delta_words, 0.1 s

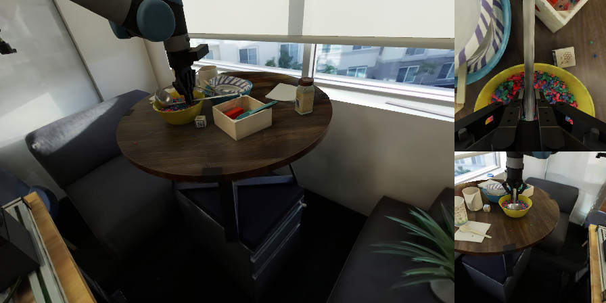R -161 290 707, 0 100 0, -27 0 -96, 12. Camera 361, -7 60 80, 99 11 0

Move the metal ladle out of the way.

R up 16 tipaway 0 close 12
